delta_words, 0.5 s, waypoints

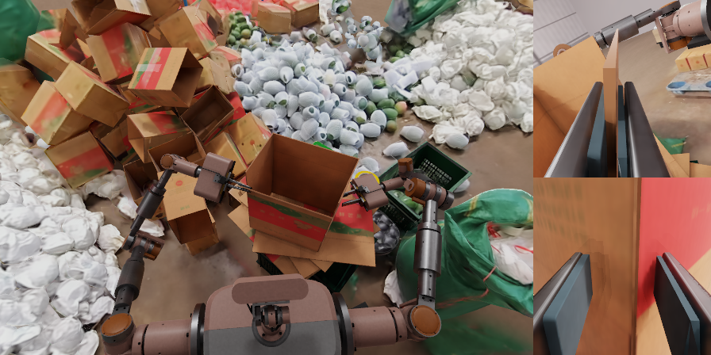R 296 1065 619, -95 3 -31, -31 -1 95, 30. L -68 822 520, 93 -1 -38, -33 47 -82, 3. Camera 1940, -1 83 57, 100 1 0

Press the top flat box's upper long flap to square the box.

R down 4 tipaway 0 open 6 L right 12 down 4 tipaway 0 close 3
